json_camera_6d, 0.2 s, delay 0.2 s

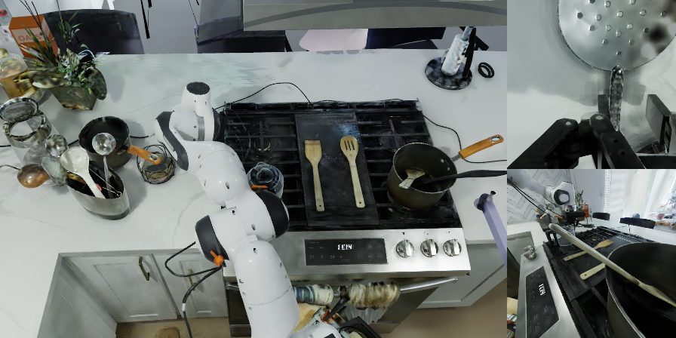R -228 -38 1489, -20 57 80, -16 78 -60, 32. Camera 1206, 0 -59 -81
{"arm": {"position": [-0.228, -0.038, 1.489], "rotation": [0.968, 0.244, 0.063, -0.159, 0.784, -0.600], "gripper": 0.032}}

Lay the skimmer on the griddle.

{"arm": {"position": [-0.232, -0.043, 1.500], "rotation": [0.967, 0.242, 0.084, -0.151, 0.802, -0.579], "gripper": 0.033}}
